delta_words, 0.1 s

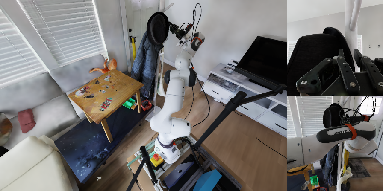R 228 282 1142, -77 -51 38, 46 -3 89, 26. Camera 1330, 0 73 68, 100 0 0

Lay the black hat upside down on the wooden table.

R left 3 down 2 near 7 tipright 1 close 11
